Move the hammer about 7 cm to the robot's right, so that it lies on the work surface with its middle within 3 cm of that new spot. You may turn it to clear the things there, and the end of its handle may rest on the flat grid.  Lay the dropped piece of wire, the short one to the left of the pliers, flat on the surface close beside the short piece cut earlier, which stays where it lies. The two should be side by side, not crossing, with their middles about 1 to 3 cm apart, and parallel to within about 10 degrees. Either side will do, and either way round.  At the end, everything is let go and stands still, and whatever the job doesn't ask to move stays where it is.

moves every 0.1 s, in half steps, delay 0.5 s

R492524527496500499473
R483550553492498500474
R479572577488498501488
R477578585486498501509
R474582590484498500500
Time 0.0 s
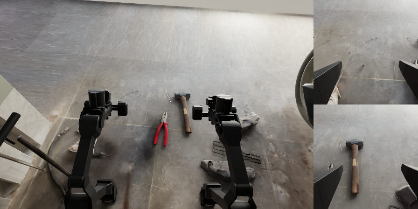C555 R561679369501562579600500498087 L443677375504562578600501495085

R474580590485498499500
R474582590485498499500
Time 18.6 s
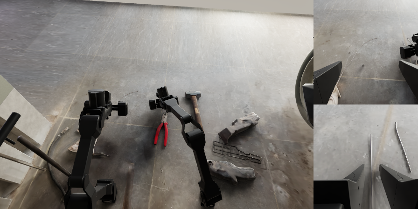C555 R508746426489576564598500517021 L443677375504562578600501495085

hold
hold
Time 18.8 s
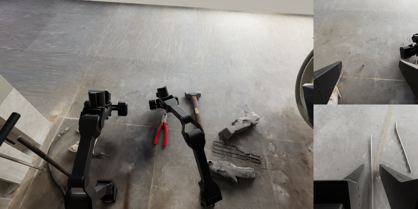C555 R508746426489576564598500517021 L443677375504562578600501495085

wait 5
R500504500500500500479
R500504500500500500479
R502504502500500500491
hold
hold
hold
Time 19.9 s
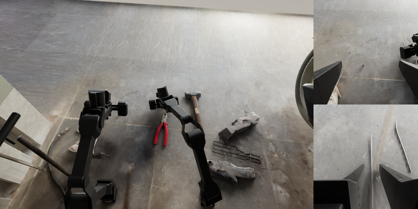C555 R508746426489576564598500518015 L443677375504562578600501495085

R503486503
R505472505
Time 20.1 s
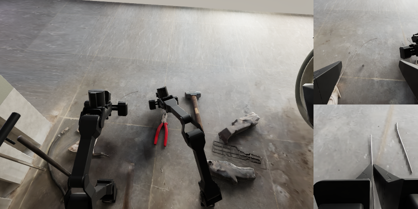C555 R507746426488576564598500518000 L443677375504562578600501495085

R512466518500494500500
R517460531502490500500
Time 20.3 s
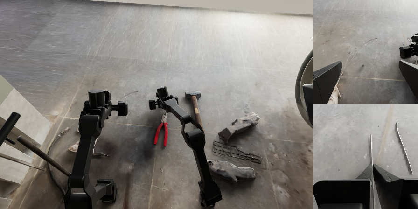C555 R507746426488576564598500518000 L443677375504562578600501495085

R512470524502492502500
R502486510
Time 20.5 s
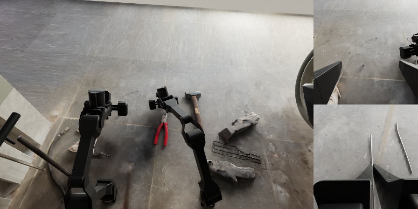C555 R508746426488576564598500518000 L443677375504562578600501495085

R494492501
R496494501
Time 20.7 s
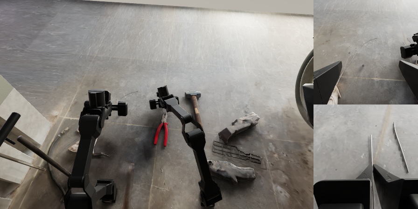C555 R509744427489577563598499518000 L443677375504562578600501495085

R494492501
R498492502
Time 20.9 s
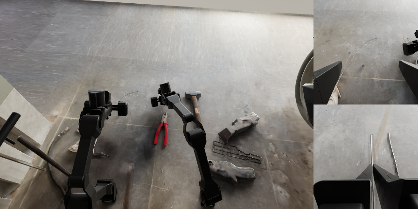C555 R512741430487577563598499522000 L443677375504562578600501495085

R496492501
R498496500
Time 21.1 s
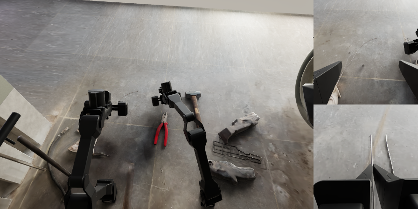C555 R511742430487577562598499522000 L443677375504562578600501495085

hold
hold
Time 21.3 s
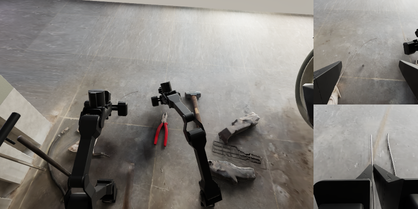C555 R511742430486577562598499522000 L443677375504562578600501495085

hold
hold
R511502514500496500500
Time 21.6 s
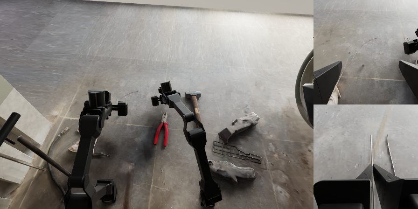C555 R511741430486577563598500522000 L443677375504562578600501495085

R518506527500490500500
R524512531500490500500
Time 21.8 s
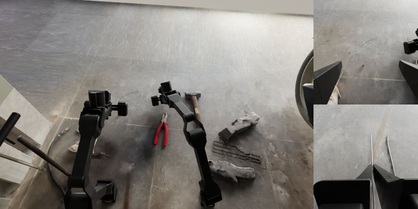C555 R511741430486577563598500522000 L443677375504562578600501495085

R520520524500490498500
R509522514
R504522507
R501516504
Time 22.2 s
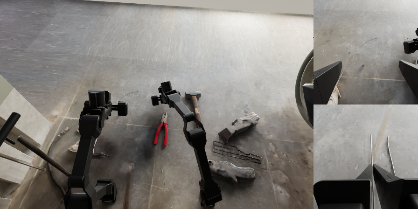C555 R512741432485576563597500523000 L443677375504562578600501495085

R500512502
R500508500
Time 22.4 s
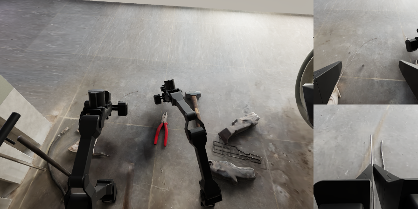C555 R515742435483576562596500527000 L443677375504562578600501495085

R500506500
hold
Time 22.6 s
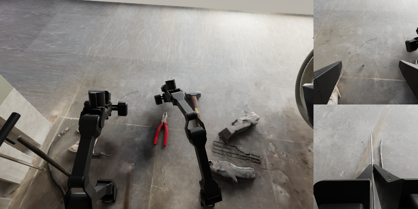C555 R515744436482577562596500529000 L443677375504562578600501495085

hold
hold
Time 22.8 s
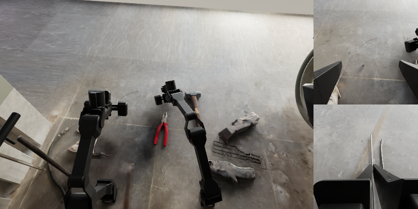C555 R515746436482577562596500529000 L443677375504562578600501495085

hold
hold
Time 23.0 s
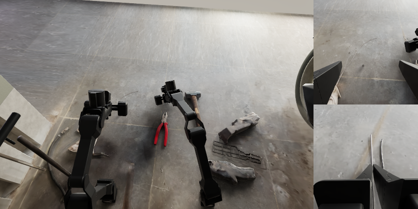C555 R515746436482576562596500529000 L443677375504562578600501495085

R500502498500500500514
R500502498500500500512
R500500500500500500511
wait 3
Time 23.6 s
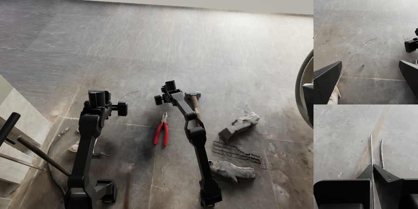C555 R515746436482576562596500529001 L443677375504562578600501495085

hold
R503478495
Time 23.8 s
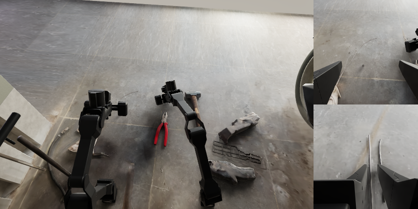C555 R516746436482576562596499529013 L443677375504562578600501495085

R504456491
R511436467
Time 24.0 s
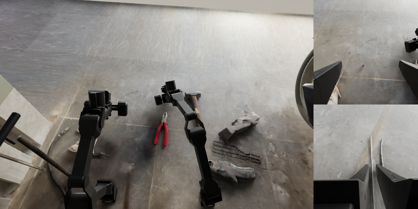C555 R515746436482576562596499529011 L443677375504562578600501495085

R514420445
R520422426
R520424419
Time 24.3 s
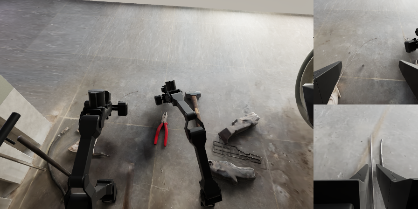C555 R515746436482576562596499529011 L443677375504562578600501495085

R521436430
R516446445
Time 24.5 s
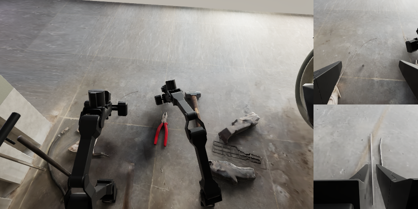C555 R516742434482577561596500529011 L443677375504562578600501495085

R510470471
R504488491
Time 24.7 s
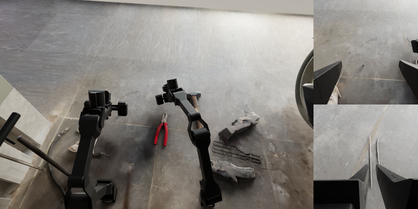C555 R518735428482577561596500529011 L443677375504562578600501495085

R500494502
R498494502
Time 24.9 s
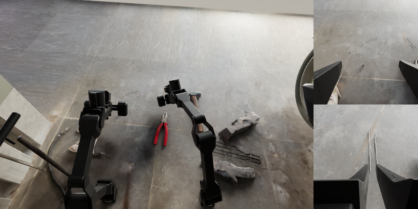C555 R520726418482577561596500529011 L443677375504562578600501495085

R500492502
R500494502
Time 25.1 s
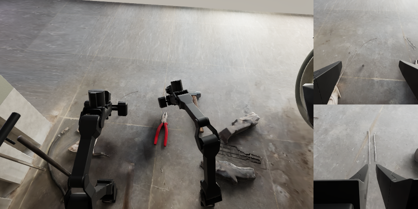C555 R521723415482577561596500529011 L443677375504562578600501495085

R500494502
R502496500
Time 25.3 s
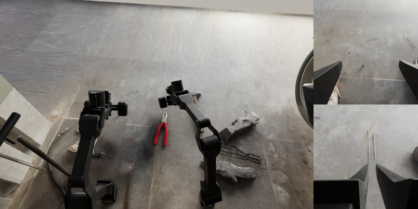C555 R521723415482577561596500529011 L443677375504562578600501495085

hold
hold
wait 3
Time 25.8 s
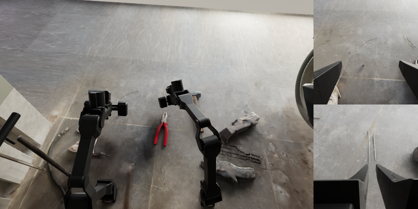C555 R521722415482577562596500529011 L443677375504562578600501495085

hold
hold
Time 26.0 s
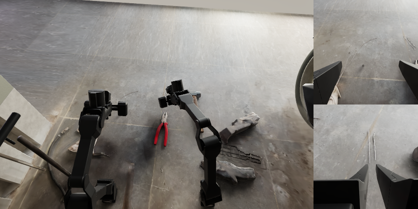C555 R521722415482576562596500529011 L443677375504562578600501495085

hold
hold
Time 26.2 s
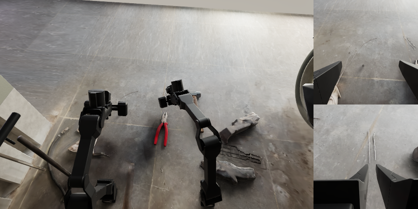C555 R521722415482576562596500529011 L443677375504562578600501495085

hold
hold
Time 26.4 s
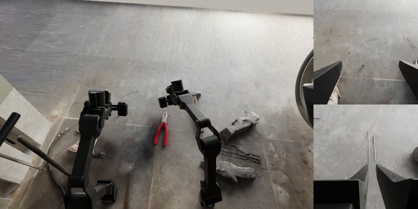C555 R521722415482577562596500529011 L443677375504562578600501495085

hold
hold
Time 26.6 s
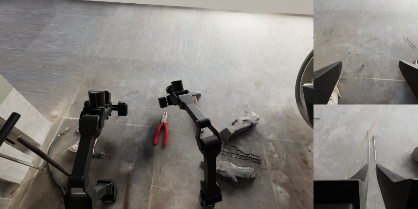C555 R521722415482577562596500529011 L443677375504562578600501495085

hold
hold
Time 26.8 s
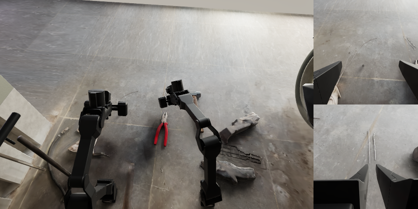C555 R521722415482577562596500529011 L443677375504562578600501495085

hold
hold
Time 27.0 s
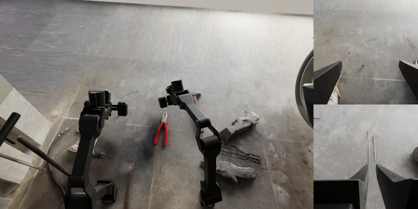C555 R521722415482577562596500529011 L443677375504562578600501495085

done
